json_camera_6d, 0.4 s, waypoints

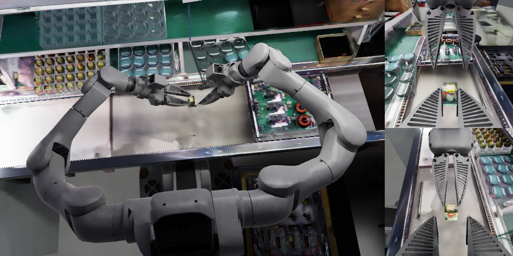R 38 -130 1169, -56 27 78, -2 -95 32, 56. L -23 -119 1200, 83 16 54, 3 95 -32, 28. Camera 1252, -2 -32 -95
{"right": {"position": [0.038, -0.130, 1.169], "rotation": [-0.828, -0.162, -0.537, -0.020, -0.948, 0.316], "gripper": 0.056}, "left": {"position": [-0.023, -0.119, 1.200], "rotation": [0.563, -0.280, -0.778, 0.027, 0.947, -0.321], "gripper": 0.028}}

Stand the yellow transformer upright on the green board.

{"right": {"position": [0.025, -0.123, 1.188], "rotation": [-0.826, -0.154, -0.542, -0.031, -0.948, 0.316], "gripper": 0.050}, "left": {"position": [-0.023, -0.119, 1.199], "rotation": [0.563, -0.279, -0.778, 0.027, 0.947, -0.320], "gripper": 0.021}}
